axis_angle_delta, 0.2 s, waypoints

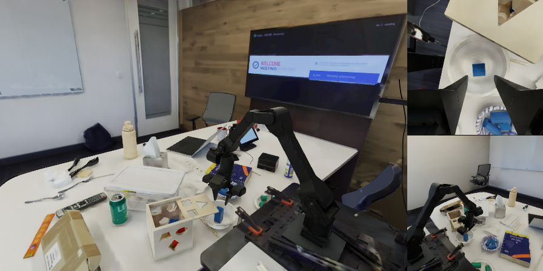R 359 16 104, -8 22 -97, 98 18 -4, 49. Camera -87 566 659, 67 -65 -35, -68 -73 4

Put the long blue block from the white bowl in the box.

position: -0.2 0.2 -2.2; rotation: -0.51 -0.07 0.86 1.0; gripper: 4.9
